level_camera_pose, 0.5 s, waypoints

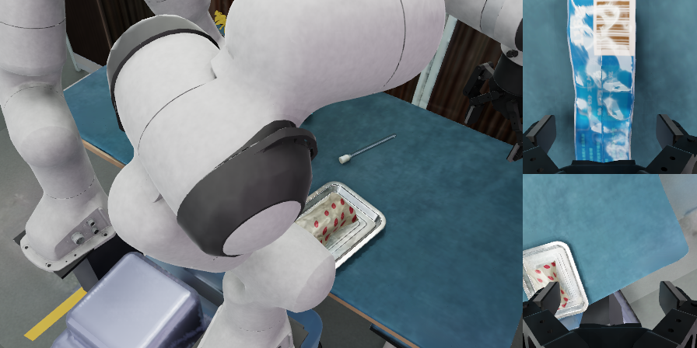R 365 510 530, 0 100 0, 43 0 -90, 85. L 20 873 833, 1 100 0, 44 -1 -90, 85. Camera 909, 0 75 66, 100 0 0
R591628383500600500543500410085 L505718458501600500544499410085

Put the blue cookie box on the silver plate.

R591628383500600500543499410085 L505721458500600500544500410045
